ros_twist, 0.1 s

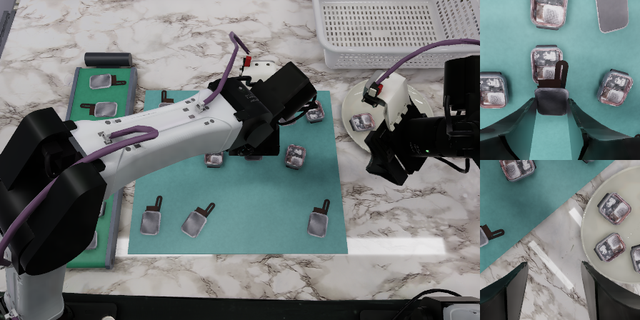R 286 -238 106, 37 47 -80, 80 -59 2, 59. L 322 -22 56, 49 -3 -87, 1 -100 4, 34. Camera 7 3 704, 40 0 -92, 2 -100 1

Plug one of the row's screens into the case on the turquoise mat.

right_twist: {linear: {x: -0.001, y: -0.004, z: 0.000}, angular: {x: 0.00, y: 0.00, z: 0.00}}
right_gripper: {position: 0.060}
left_twist: {linear: {x: 0.000, y: 0.000, z: 0.000}, angular: {x: 0.00, y: 0.00, z: 0.00}}
left_gripper: {position: 0.023}
